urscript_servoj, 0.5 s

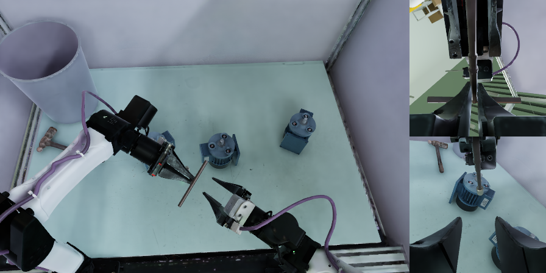R joints 54 48 15 36 -4 -22, 192 -41 223, 53 85 7, 77 -51 39, 40. L joints -29 93 81 -64 67 -78, 191 12 291, -35 -86 -36, 76 -49 43, 7. Camera -41 -21 926, 47 0 -88, 4 -100 2
servoj([0.9357, 0.8299, 0.2646, 0.6341, -0.0741, -0.3805]) # right
rq_move(143) # right
servoj([-0.4978, 1.6283, 1.4177, -1.1136, 1.1703, -1.3678]) # left
rq_move(236) # left

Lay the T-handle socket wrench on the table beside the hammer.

servoj([0.8595, 0.8949, 0.4611, 0.3317, -0.1571, -0.4636]) # right
rq_move(63) # right
servoj([-0.3229, 1.5753, 1.3975, -1.4257, 0.9595, -0.9276]) # left
rq_move(255) # left
